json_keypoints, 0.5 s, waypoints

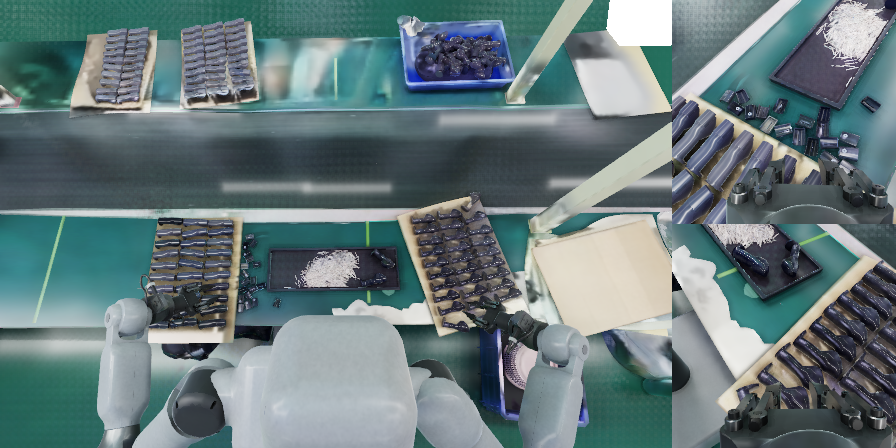R 209 -433 109, 37 45 -82, 83 -55 7, 32. L 262 361 105, 38 -50 -78, -84 -54 -6, 38. Camera 74 -41 1285, 33 1 -94, 0 -100 -1
{"right": {"points": [165.1, -486.4, 207.3, 187.5, -418.5, 107.5, 230.5, -446.9, 111.2]}, "left": {"points": [216.6, 421.1, 198.6, 237.2, 345.7, 103.1, 286.1, 376.8, 106.7]}}

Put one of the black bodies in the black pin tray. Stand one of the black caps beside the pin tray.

{"right": {"points": [142.5, -470.1, 177.8, 131.1, -414.1, 69.2, 180.3, -428.0, 68.9]}, "left": {"points": [227.6, 359.5, 173.0, 212.0, 296.9, 67.8, 268.2, 307.4, 68.8]}}
